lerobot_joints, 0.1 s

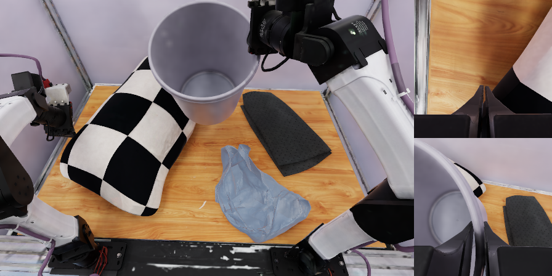R joints 36 88 117 -44 22 6, 374 -115 457, 94 22 -26, 23 -97 -1, 11. L joints 23 87 67 -37 8 12, 339 432 135, 55 8 -83, 15 -99 0, 0. Camera -124 -25 712, 62 1 -78, 3 -100 1
{"right_j1.pos": 35.7, "right_j2.pos": 88.2, "right_j3.pos": 116.7, "right_j4.pos": -44.1, "right_j5.pos": 21.9, "right_j6.pos": 5.7, "right_grip.pos": 12, "left_j1.pos": 23.5, "left_j2.pos": 87.3, "left_j3.pos": 66.8, "left_j4.pos": -36.6, "left_j5.pos": 8.1, "left_j6.pos": 12.4, "left_grip.pos": 0}

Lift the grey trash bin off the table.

{"right_j1.pos": 35.2, "right_j2.pos": 88.1, "right_j3.pos": 117.4, "right_j4.pos": -37.3, "right_j5.pos": 23.4, "right_j6.pos": 6.5, "right_grip.pos": 0, "left_j1.pos": 22.8, "left_j2.pos": 85.3, "left_j3.pos": 64.5, "left_j4.pos": -37.4, "left_j5.pos": 7.6, "left_j6.pos": 11.0, "left_grip.pos": 0}
